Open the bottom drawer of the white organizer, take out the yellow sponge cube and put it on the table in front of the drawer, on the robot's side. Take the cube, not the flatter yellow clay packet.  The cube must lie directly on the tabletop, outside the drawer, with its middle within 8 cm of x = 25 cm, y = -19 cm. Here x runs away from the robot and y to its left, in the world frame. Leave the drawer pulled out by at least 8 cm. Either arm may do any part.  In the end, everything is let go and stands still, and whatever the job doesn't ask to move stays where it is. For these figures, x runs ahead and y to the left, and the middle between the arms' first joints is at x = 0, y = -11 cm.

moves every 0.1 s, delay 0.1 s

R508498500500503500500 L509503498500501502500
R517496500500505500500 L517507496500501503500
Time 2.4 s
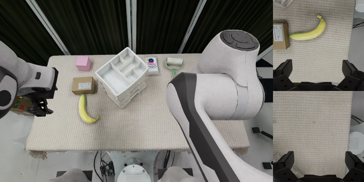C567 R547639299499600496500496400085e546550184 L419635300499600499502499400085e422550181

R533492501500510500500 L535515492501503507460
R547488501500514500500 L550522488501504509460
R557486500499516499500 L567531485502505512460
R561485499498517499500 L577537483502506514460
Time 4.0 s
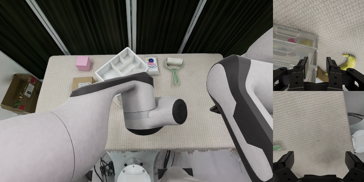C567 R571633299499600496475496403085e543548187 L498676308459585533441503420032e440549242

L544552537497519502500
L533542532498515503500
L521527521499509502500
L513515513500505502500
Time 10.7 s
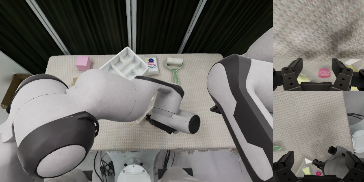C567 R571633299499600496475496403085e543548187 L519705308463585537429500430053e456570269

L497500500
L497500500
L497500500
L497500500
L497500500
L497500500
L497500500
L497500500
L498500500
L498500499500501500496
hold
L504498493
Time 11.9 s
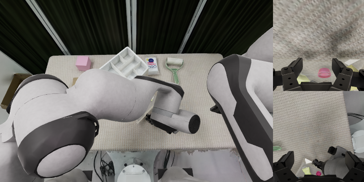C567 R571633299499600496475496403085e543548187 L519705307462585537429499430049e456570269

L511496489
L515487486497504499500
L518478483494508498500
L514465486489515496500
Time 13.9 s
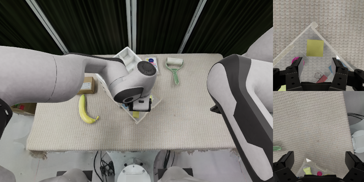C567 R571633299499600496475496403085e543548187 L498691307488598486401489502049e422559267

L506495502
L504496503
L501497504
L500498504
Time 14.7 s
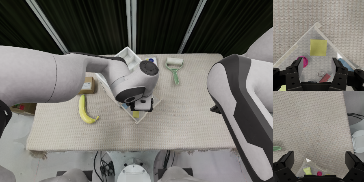C567 R571633299499600496475496403085e543548187 L500689308489599487401489503049e422559267

hold
L499506500
L499512500
L499517499
L499522498
L500524498
L502525498
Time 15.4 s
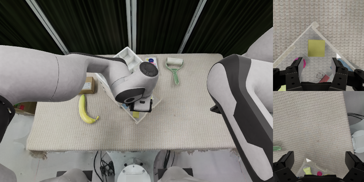C567 R571633299499600496475496403085e543548187 L498693308487598487401487505049e422560269

L503525498
L504525498501498498500
L503520498501498498500
L503516498501498498500
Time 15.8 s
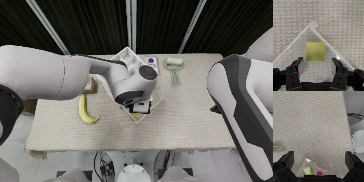C567 R571633299499600496475496403085e543548187 L498698307487598486401488506049e423563272

L503511499502497498500
L503507499502497498500
L504506499502497498500
L503505499502497499500
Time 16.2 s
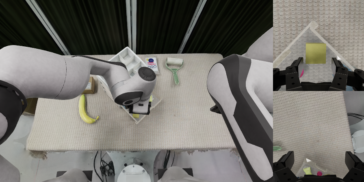C567 R571633299499600496475496403085e543548187 L498700307487598486401488506049e423564273

L503506499502497499460
L503506499502498499460
L502506499502498499460
L501504499501499499464
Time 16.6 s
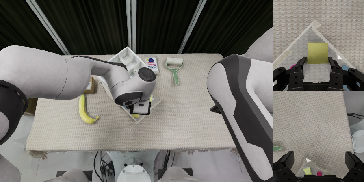C567 R571633299499600496475496403085e543548187 L498701307488598487401489505030e423564273

L500502499501499499470
L500501500500500500470
L499494499500500500470
L499488498
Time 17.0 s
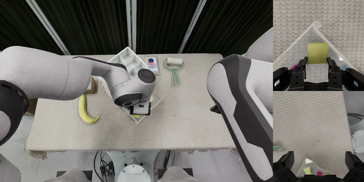C567 R571633299499600496475496403085e543548187 L499701307489599487401489504030e423564273

L499477498
L500467498
L500457497
L499450496
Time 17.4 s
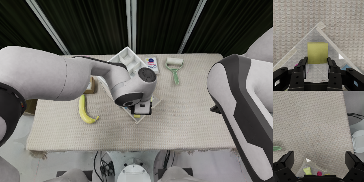C567 R571633299499600496475496403085e543548187 L501696307491599488400491502030e423561270

L498453495500502502490
L497458494500503503490
L494471494499503503490
L492481494498503503490
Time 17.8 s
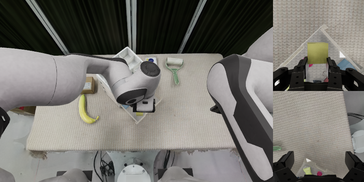C567 R571633299499600496475496403085e543548187 L503685307491599489400491502030e423557264

L491489494497502503490
L491493494497502502490
L492493494497502502490
L493493495497502501490
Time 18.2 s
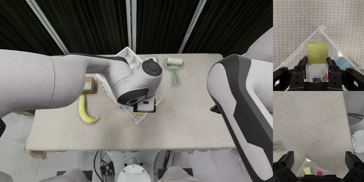C567 R571633299499600496475496403085e543548187 L502684306490599489401490502030e423555262

L494493497498502501490
L496494498
L498497499
hold
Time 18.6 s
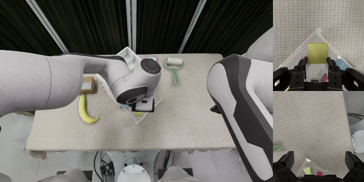C567 R571633299499600496475496403085e543548187 L501683305489599487401490504030e423554261

hold
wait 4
L503500491
L504500482
L508501464
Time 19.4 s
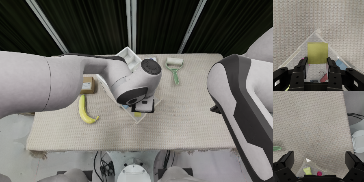C567 R571633299499600496475496403085e543548187 L502683302489598486401489504030e424553259

L509502450
L510509444
L508516444503498501490
L505530457504498501490
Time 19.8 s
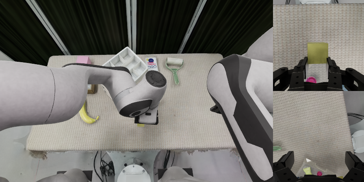C567 R571633299499600496475496403085e543548187 L505684288488598485401489506030e426552256

L504541468503498500490
L504543482503498499490
L504541490502498498490
L506535495500497498490
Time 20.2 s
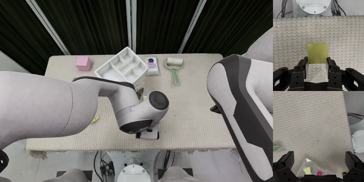C567 R571633299499600496475496403085e543548187 L504694279486598488401487506030e431552256

L508531497499497498490
L509523499499498498490
L510517500500498497490
L511511502501498497490
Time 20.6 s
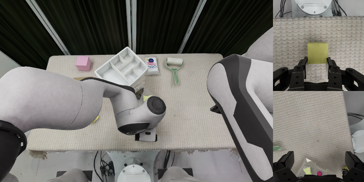C567 R571633299499600496475496403085e543548187 L504701278486598487401487505030e432555261

L510508503501498498490
L510506503
L510506502
L509505502501499498530
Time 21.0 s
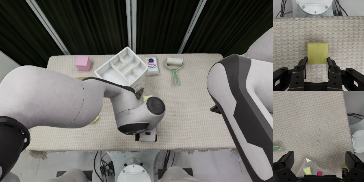C567 R571633299499600496475496403085e543548187 L504701278487598487401488505030e432556262

L509505502501499498530
L508494501500499498530
L506483501500499499522
L499467502500499499538
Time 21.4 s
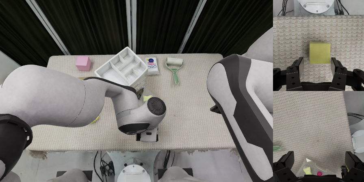C567 R571633299499600496475496403085e543548187 L506701279489599488401489504056e432556261

L492454502500500500529
L476444507501501502522
L469449509502502503513
L459461508503502505500
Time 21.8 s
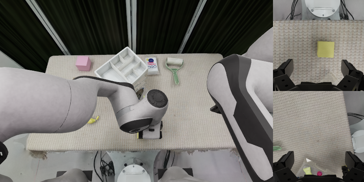C567 R571633299499600496475496403085e543548187 L509686280495599484400495502085e427551254

L455474505504503507500e480482457
L456482501502503507500e468493481
L466490497500502505500
L478495495498501503500
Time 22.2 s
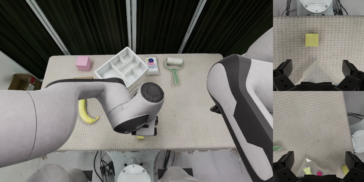C567 R571633299499600496475496403085e543548187 L500677284490599490400491503085e422546243

L486500491497500502500
L489503489498501503500
L489505489498501504500
L488506489499501504500
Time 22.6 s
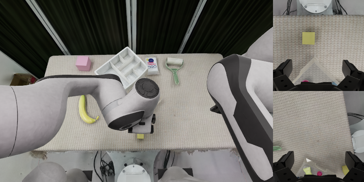C567 R571633299499600496475496403085e543548187 L499676283492599488400492503085e418546243

L490505492499500503500
L492504496
L495502500
L498501502
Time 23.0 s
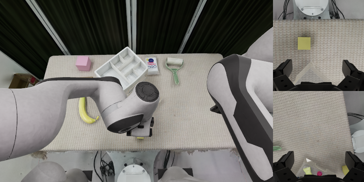C567 R571633299499600496475496403085e543548187 L496677281489599487401490504085e418546243

L500500502
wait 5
L502499501
L502499501
L502499501
L502499501
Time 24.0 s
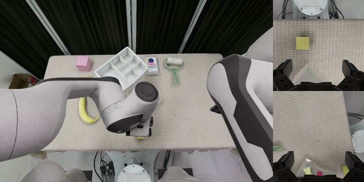C567 R571633299499600496475496403085e543548187 L496677281489599487401489503085e418546242

hold
hold
hold
hold
hold
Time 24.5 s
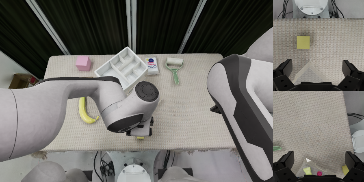C567 R571633299499600496475496403085e543548187 L497677281489599488401489503085e418546242

hold
hold
hold
hold
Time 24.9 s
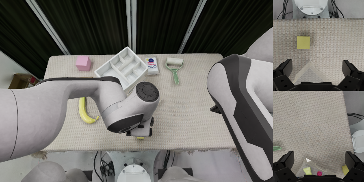C567 R571633299499600496475496403085e543548187 L497677281489599488401489504085e418546242

done
